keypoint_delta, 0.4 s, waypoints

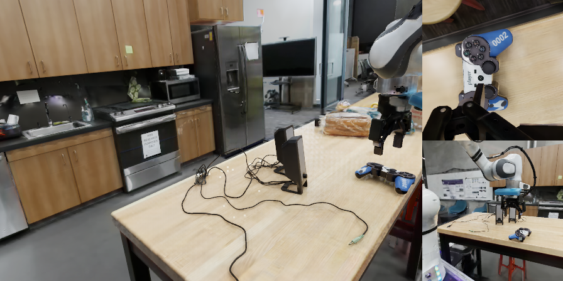R 478 292 697, 0 100 -1, -88 0 -47, 88. Camera 413, -2 30 95, 100 8 0

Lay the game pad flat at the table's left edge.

R538525538499501501499501502
